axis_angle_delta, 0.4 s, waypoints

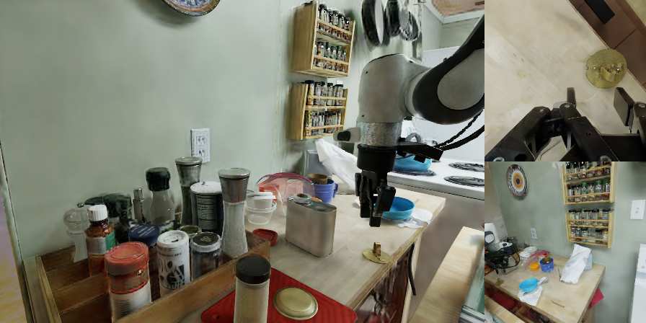R 264 189 81, -3 -1 -100, -72 70 2, 44. Camera 56 772 321, 73 -65 -20, -67 -75 1

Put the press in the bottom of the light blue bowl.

position: -2.5 1.0 -1.1; rotation: -0.18 -0.59 -0.78 1.7; gripper: 4.4
